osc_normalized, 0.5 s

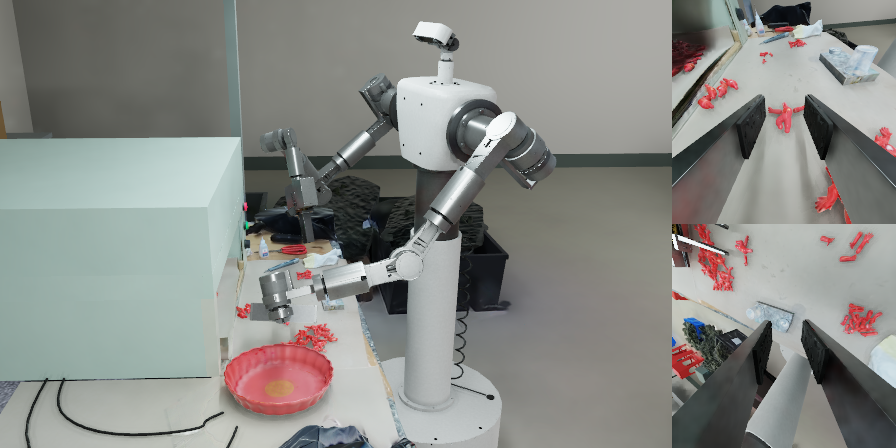R 400 -65 166, -3 42 -91, 4 -90 -42, 28. L 533 148 46, -28 -85 -46, -94 34 -5, 36. Camera 953 1673 878, -33 -88 -34, -94 35 0

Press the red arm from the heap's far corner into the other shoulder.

[0.000, 0.000, 0.000, 0.000, 0.000, 0.000, 0.42, -0.006, 0.034, 0.155, 0.010, -0.008, 0.000, 0.14]
